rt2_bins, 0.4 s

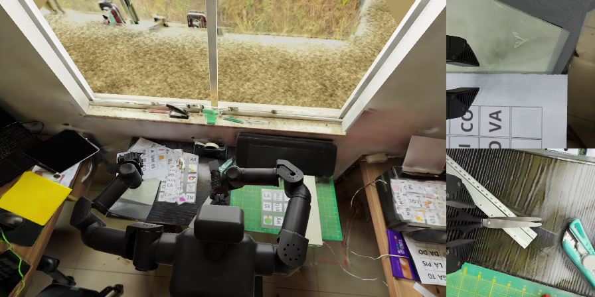R 334 20 32, 0 0 -100, 25 -97 0, 47. L 410 478 41, 0 -1 -100, 96 28 0, 31. Camera -91 -24 1310, 50 3 -87, 8 -100 1

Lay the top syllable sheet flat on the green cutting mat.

0 130 128 126 128 128 128 146 128 126 125 128 128 128 184
